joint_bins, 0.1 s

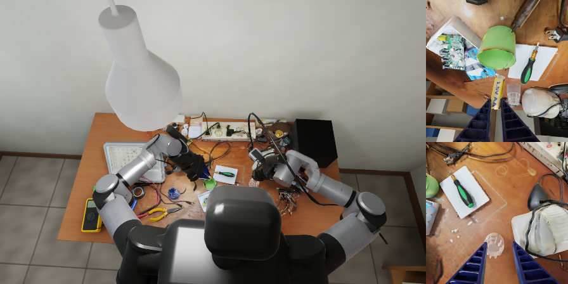R joints -51 -65 52 -118 -63 64 -72, 389 -146 136, 31 32 -89, 71 -70 0, 35. L joints -50 50 -45 -86 99 74 -26, 350 71 123, -17 -55 -82, 98 -16 -10, 14. Camera -20 29 1246, 44 3 -90, 6 -100 0

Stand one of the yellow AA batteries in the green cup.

128 128 128 128 128 128 128 89 130 128 129 129 129 127 127 20
